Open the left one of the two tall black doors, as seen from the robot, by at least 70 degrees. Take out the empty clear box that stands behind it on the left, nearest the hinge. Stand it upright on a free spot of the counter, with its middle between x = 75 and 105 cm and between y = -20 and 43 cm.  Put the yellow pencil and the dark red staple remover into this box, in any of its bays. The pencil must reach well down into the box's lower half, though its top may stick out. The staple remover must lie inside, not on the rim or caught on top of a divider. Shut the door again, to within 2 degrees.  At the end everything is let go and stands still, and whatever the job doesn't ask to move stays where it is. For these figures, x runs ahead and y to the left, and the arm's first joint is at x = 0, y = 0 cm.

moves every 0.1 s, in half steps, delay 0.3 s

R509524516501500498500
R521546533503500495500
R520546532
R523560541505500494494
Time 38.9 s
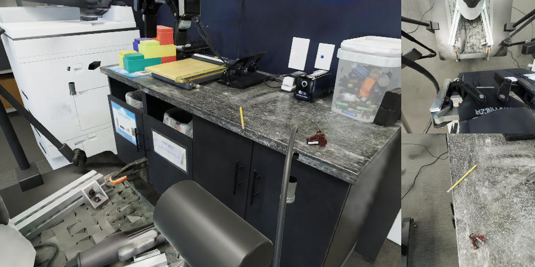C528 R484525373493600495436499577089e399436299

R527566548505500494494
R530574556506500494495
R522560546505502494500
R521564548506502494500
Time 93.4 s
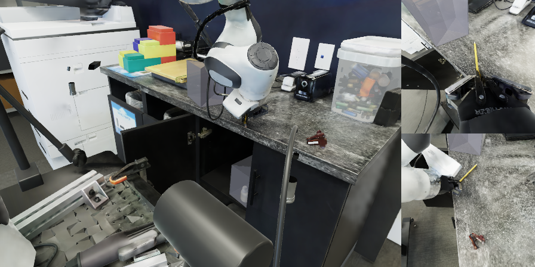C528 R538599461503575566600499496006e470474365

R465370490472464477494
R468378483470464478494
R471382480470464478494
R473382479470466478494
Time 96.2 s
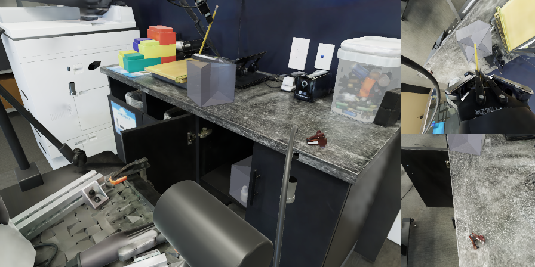C528 R508526507546587519491483598006e435467381

R519468507488494481494
R521468500488496483494
R522468497488498483494
R524466495488498483494
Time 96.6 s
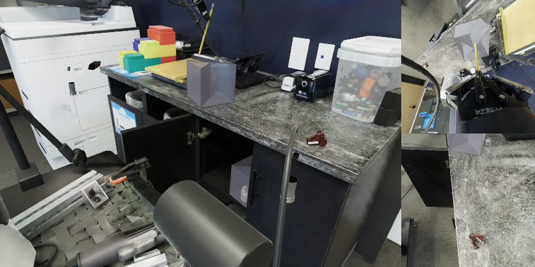C528 R506525513551584519480490597006e435474386

R522466496488498483494
R519468494489498485494
R519468492491500484494
R523470487492502486494
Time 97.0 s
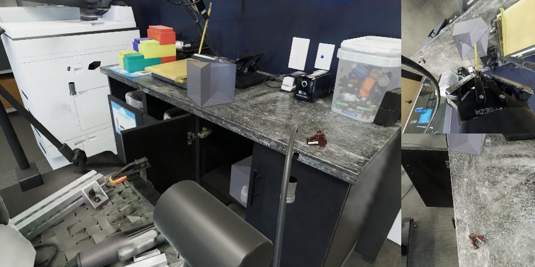C528 R505524516553583519475494597006e435478388

R526470482492506488494
R527470479493506490494
R528468477495506489494
R528470477495506491494
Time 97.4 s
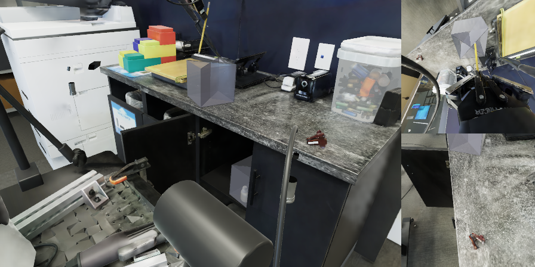C528 R504524518554582519471496596006e435481389

R528470475495508491494
R523474478496506493494
R512482486499504496494
R506492492
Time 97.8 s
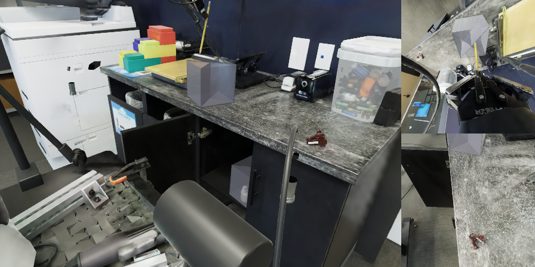C528 R505523518556581518472498596006e435482390

R500498494
R498500494
R496500495
R496500495
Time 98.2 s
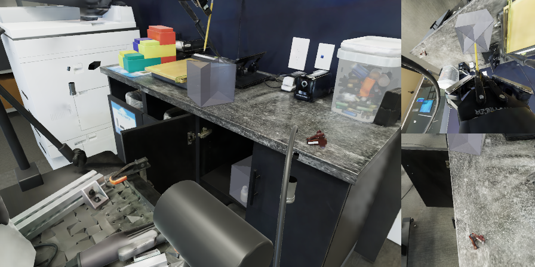C528 R508521516559579516473500596006e435482390

R496500495
R497502497
R496502499
R494502502
R495502504
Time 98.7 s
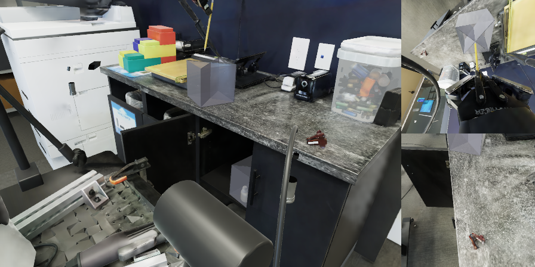C528 R508520515559579516474500596006e435482390

R497502503
hold
hold
R503498503
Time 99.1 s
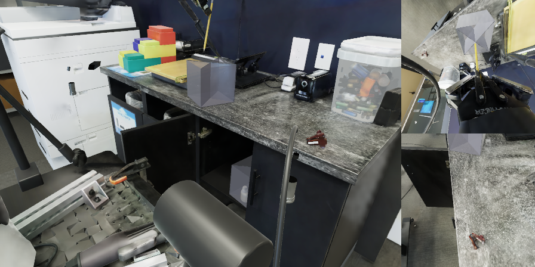C528 R507520515558580515474500597006e435481389

R501498504
R501498504
Re503510503
hold
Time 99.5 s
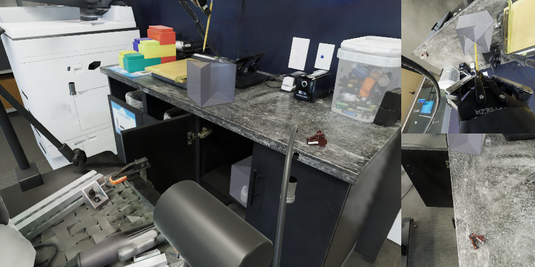C528 R507521515558580515474500597006e435480389

hold
R498528501
R493554498
R488580495
R483594493
